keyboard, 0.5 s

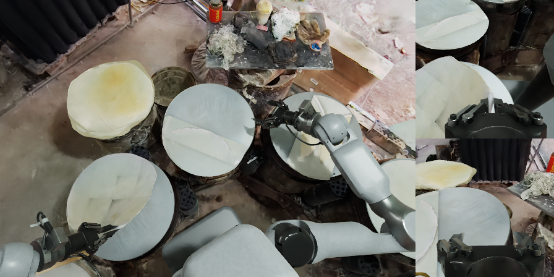R 203 978 467, -66 58 48, 60 1 80, 88. L -289 914 23, 53 80 28, 56 -8 -82, 9. Camera 1899, 0 94 34, 100 0 0

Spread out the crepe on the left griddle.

L> d29 f72 s43 k10 e7 j5 x9
